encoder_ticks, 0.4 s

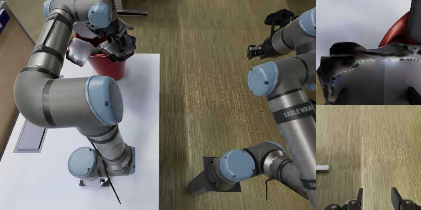R joints -73 -54 -112 -78 81 16, 377 -372 1197, 47 -1 -88, -2 -100 1, 44. L joints -84 -96 -89 -85 90 228, 546 225 1066, -1 0 -100, 68 73 0, 87. Camera -161 9 1763, 48 0 -88, 2 -100 1
1218,1432,777,1165,2973,2227,44,1088,953,1037,1080,3071,4645,87

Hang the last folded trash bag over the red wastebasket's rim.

1218,1432,777,1165,2973,2227,45,1087,953,1034,1083,3071,4645,60
